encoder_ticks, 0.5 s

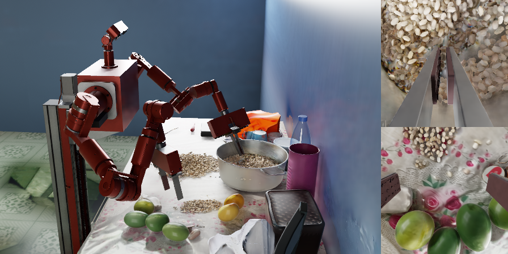R joints 156 -47 -105 -114 78 141 12, 317 -420 94, 22 2 -98, 56 -82 11, 94. L joints -146 -113 149 -65 -24 80 -3, 549 -47 87, 41 -36 -84, -86 -46 -23, 5. Camera 521 -1775 826, -10 93 -34, 99 10 0
3819,1509,853,755,2936,3652,2187,94,391,768,3747,1308,1772,2957,2015,5

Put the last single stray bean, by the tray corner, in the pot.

3819,1509,853,755,2936,3652,2187,94,390,774,3762,1312,1765,2946,2010,20
